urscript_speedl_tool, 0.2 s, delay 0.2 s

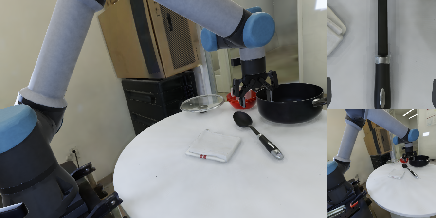R 267 282 684, -1 100 0, 100 1 4, 85. Camera 438, -8 32 94, 97 23 0

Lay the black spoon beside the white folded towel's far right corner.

halt
